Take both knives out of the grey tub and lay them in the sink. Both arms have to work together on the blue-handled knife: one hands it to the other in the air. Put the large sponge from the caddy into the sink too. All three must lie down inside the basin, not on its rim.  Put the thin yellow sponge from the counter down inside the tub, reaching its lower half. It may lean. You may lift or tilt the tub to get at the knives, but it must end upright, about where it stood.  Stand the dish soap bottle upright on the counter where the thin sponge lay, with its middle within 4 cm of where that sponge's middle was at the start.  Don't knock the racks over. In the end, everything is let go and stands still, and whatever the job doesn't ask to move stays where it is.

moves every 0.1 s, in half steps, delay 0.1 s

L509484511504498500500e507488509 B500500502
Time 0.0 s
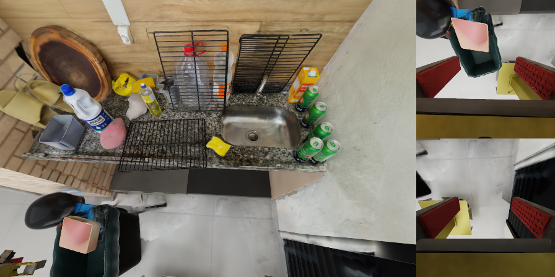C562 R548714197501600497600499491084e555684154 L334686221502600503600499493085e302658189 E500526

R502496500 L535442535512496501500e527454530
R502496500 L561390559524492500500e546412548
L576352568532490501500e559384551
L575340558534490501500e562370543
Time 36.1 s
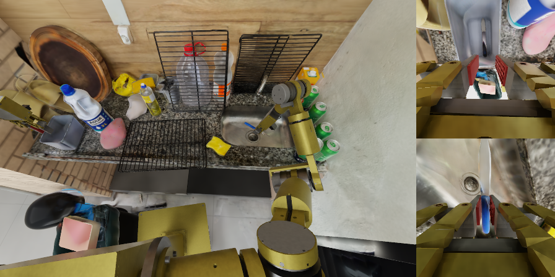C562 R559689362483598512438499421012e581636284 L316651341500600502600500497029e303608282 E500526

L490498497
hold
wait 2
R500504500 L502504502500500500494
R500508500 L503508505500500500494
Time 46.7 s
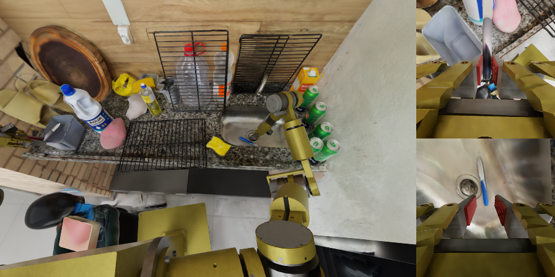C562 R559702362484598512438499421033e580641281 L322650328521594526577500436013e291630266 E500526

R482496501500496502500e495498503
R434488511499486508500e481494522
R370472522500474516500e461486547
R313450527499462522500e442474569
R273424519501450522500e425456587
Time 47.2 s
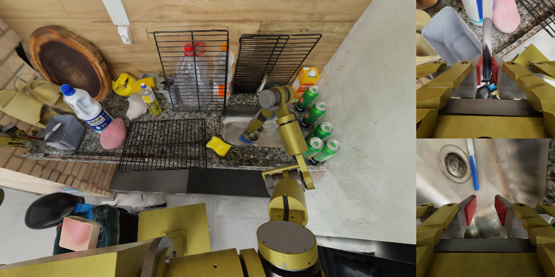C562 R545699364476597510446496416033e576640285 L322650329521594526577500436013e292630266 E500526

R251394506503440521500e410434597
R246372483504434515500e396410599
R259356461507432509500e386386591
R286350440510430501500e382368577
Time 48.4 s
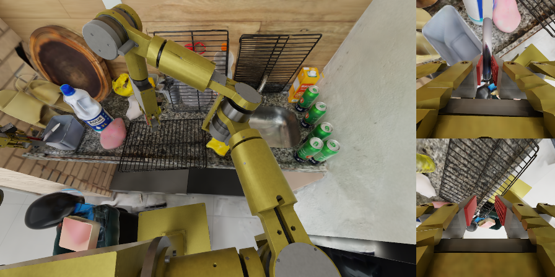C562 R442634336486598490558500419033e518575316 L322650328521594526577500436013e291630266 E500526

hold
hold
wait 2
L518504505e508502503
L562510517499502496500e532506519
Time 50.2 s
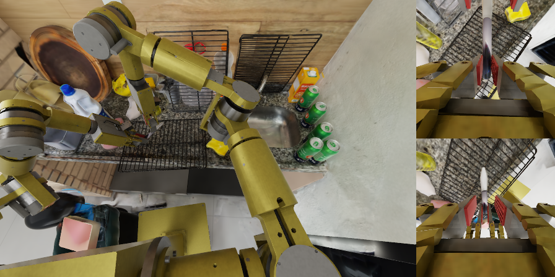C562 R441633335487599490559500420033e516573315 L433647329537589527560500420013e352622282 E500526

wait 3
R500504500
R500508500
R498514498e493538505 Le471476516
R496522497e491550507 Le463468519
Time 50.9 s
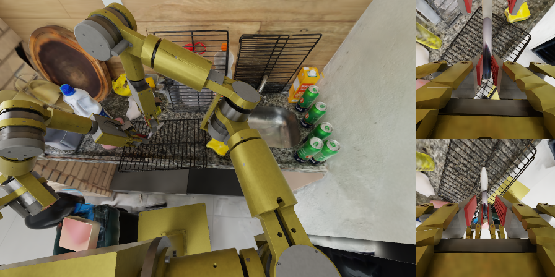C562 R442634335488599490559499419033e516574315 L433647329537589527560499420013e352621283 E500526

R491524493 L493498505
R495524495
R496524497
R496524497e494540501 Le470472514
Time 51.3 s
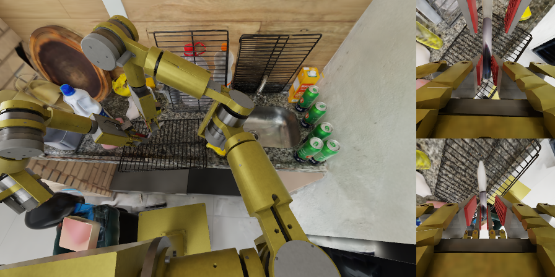C562 R441639334488599490560499420033e515581316 L433647329537589528560500420013e348618284 E500526

R496524497e492544501 Le472472514
R493524493 L495500503
R497518495
R498512498
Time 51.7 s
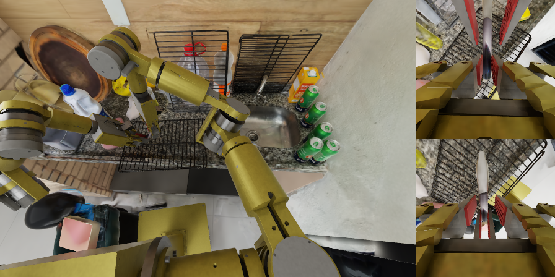C562 R440644333488599490560499420033e514587316 L433647329537589528560500420013e346616286 E500526

R500504500500500500494
R500500500500500500494e496512499
R500500500500502500494e496512499
R498500498500500500488
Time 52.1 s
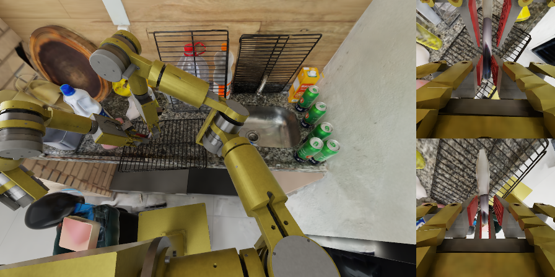C562 R440645334488599490559499419027e514589316 L433647329537589528560500420013e345616286 E500526

R500500500500500500488
R500498500500500500488
R500498500500500500492
R500500500500500500492
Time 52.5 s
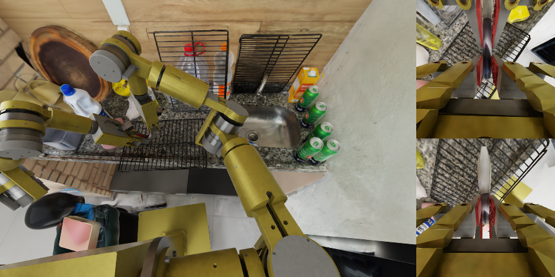C562 R440645334488599490559499419013e514590316 L433647329537589527560500420013e345615286 E500526

R500500500500500500493
R500498500500500500495
R500498500500500500504
L498500498500500500518
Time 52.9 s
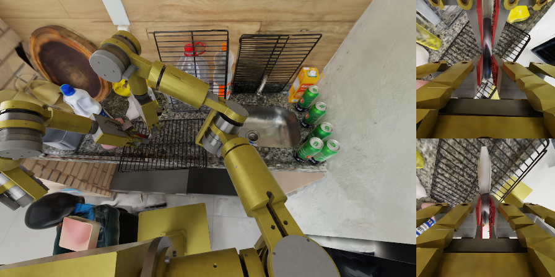C562 R440645334488599490559499419012e514590316 L433647329537589527560500420013e345615286 E500526

L500498500500500500518
L500498500500500500515
L500500500500500500505
hold
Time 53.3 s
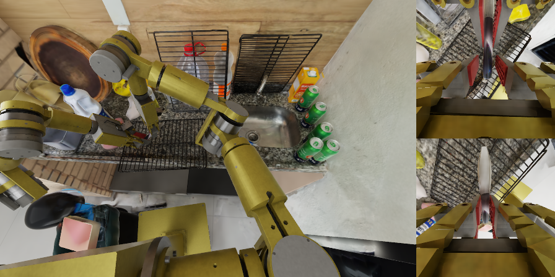C562 R440645333488599490559499419012e514590316 L433647329537589527560500420029e345615286 E500526

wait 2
R502496502 L498494498
R504490503 L496488497
R505484505 L494480497e491480507
R507478507 L495476495e491476507
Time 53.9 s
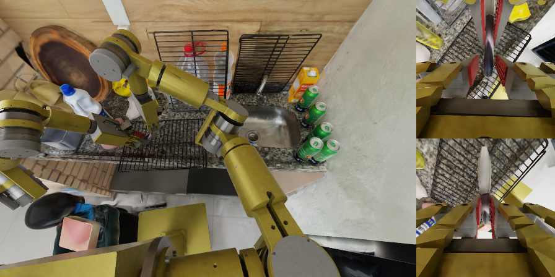C562 R440644334488599490559499419012e514589316 L432645329536589527560500420029e345614286 E500526

R509478507 L492474497
R509478507 L493472495
R509476507 L493472495
R509476507 L493472495
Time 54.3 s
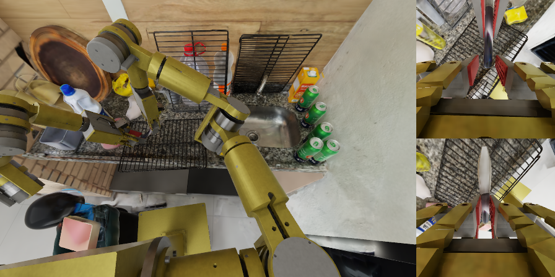C562 R442640335488599490559499420012e514586316 L431640328536589527560500420029e344610288 E500526

R505482505 L494478497
R504486503 L496484497
R504492503 L498492498
hold
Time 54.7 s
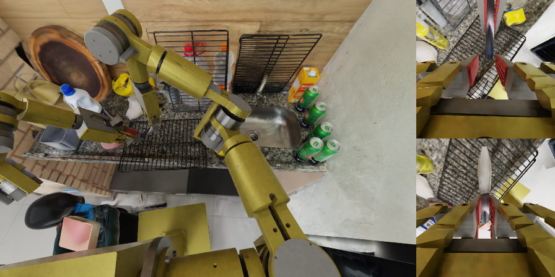C562 R443637336488599490559499419012e514584316 L429637327536589528560500420029e343608288 E500526

hold
hold
R504504503500504502500e510512503
R520518517495518507500e529538508
R544540534488538512500e555574510
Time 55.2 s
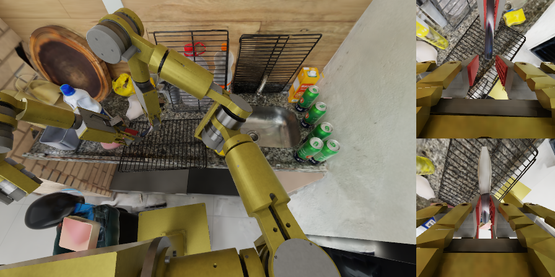C562 R444637337486598490557500417012e517586316 L429636327536589528561500420029e343608288 E500526

R572560550482556516500e578604505
R604578561480570515500e596624491
R638592568480582513500e611636473
R671604565481590507500e618636452
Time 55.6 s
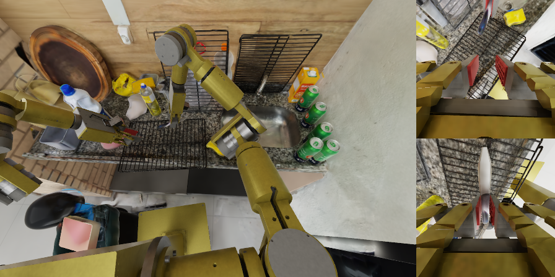C562 R462650349470595488515492401012e533608315 L429636327536589528561500421029e343608288 E500526

R701608553484596502500e619626434
R717602535486596496500e615608419
R718588515489588492500e603584416
R698566500493574489500e586560421
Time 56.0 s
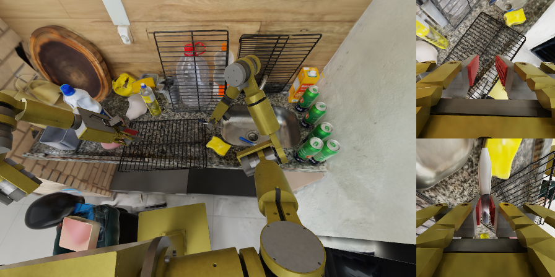C562 R504671359465594501447482417012e556632302 L429636327536589528561500421029e343608288 E500526

R655544492497556490500e563538438
R592524489499532494500e536520461
R535508495499512496500e512506486
R506500499
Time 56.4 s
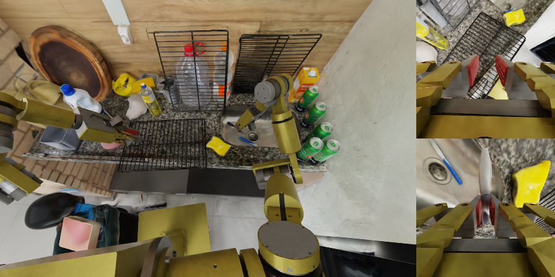C562 R532680357473596510421484441012e569640290 L430636327536589528560500420029e344608288 E500526

hold
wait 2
R507508511502506502500e501504494
R529532538504524503500e500514486
R562562565506546499500e497526477
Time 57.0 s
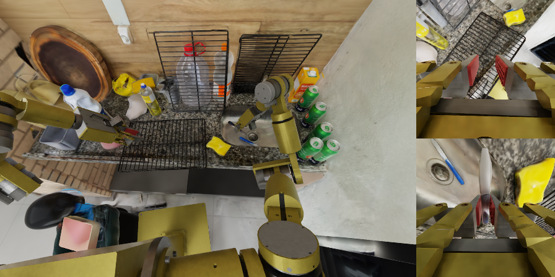C562 R534681360474596512418485445012e569641289 L430636327536589528560500420029e344608288 E500526

R596588578508558497500e494534469
R627604572509562493500e493538463
R646610553508562487500e493538461
R645602530508554485500e493534463
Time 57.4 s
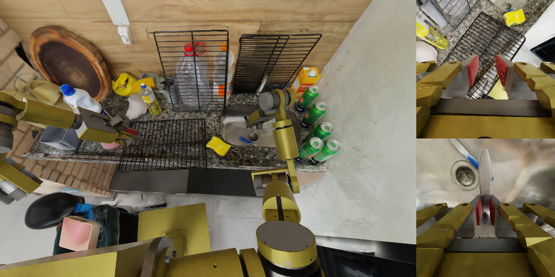C562 R557700376487595528402491484012e568648283 L429636327536589528560500420029e343608288 E500526

R622582511506538487500e494526467
R575550498501522490500e497514479
R529518496501508496500e499506492
R504502499
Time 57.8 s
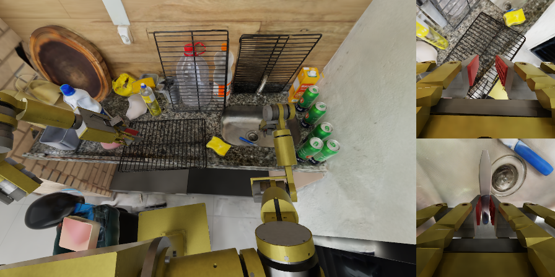C562 R578714378503594533400500509012e567653278 L429636327536589528560500420029e343608288 E500526

hold
hold
hold
R500504500 L497496504496496497514
R500508500 L497494506493492495514
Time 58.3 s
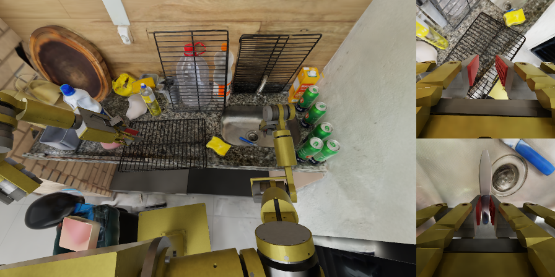C562 R578714379503594533400500509012e567653277 L429636327537589527561499421031e343608288 E500526

R500516500 L495492507488484488511
R500522500 L493488509482478483500
R500524498 L490488511480476483500e471496502
R500524500 L490486513480476483500e465492503
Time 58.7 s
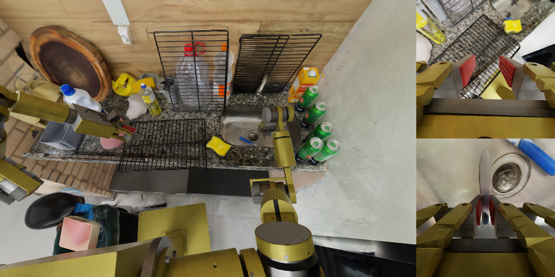C562 R578718379503594534400500509012e566654277 L429634328542588523570485430041e342609288 E500526

R500524500 L486486516480476483500
R500524498 L490486513480476481500
R500518498 L492486511480476481500
R500512500 L490488513480476483500e470502500
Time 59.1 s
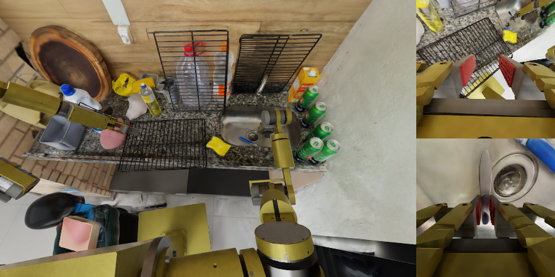C562 R578723379503594534400499509012e566655276 L427631331550585518578466447041e337610288 E500526

R500506500500500500520 L490488513480476483500e464498501
R500500500500500500520 L486486514482476483500
R500498500500500500516 L488486512480476483500
R500500500500500500505 L490488513480476481500
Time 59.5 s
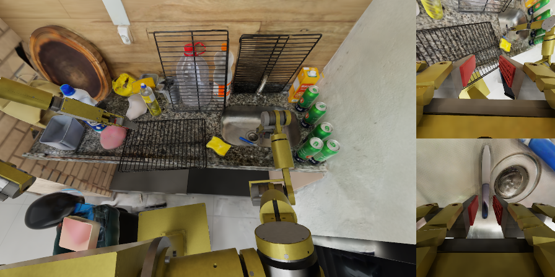C562 R578724379503594534400499509028e565655275 L425628333558580516580449468042e332612287 E500526

L492486513480476481500
R500498500 L490486513480476483500e472508496
R500492500 L493490509486482488500e470502498
R500488500 L491496507491488493500
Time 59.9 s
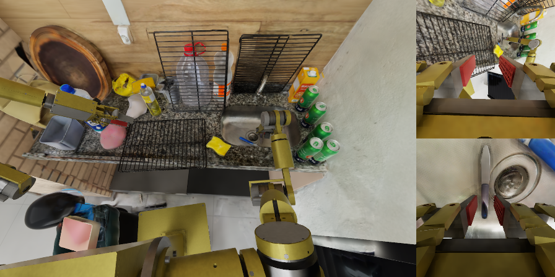C562 R578724379503594533400499509030e566655275 L423626336565574516576435491042e329615286 E500526

R500482500 L497498504497496495500
R500474500
R500472500500500500540
R500474500500500500540 Le488490502
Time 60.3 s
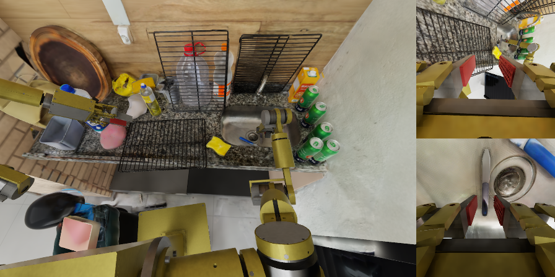C562 R578721378503594533400500509035e566654276 L423625337567573516574433495042e327615286 E500526

R500482502500500500540 Le486488502
R500484502500500500524
R500482500500500500512
R502482500500500500505
